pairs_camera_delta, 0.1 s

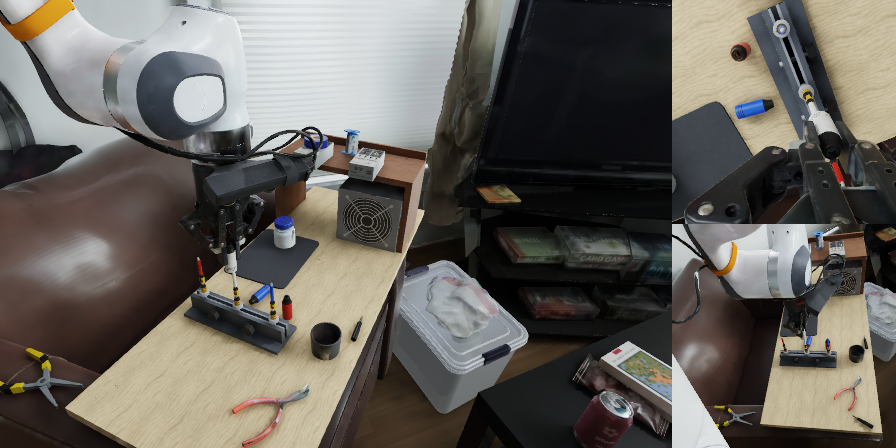R -173 49 614, -6 85 52, -73 32 -61, 20. Camera 744, 4 -85 -52

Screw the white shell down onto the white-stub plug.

position x=+3 y=+4 z=+3 rotation rx=+0.1 ry=+0.6 rz=-0.8 grip=-19
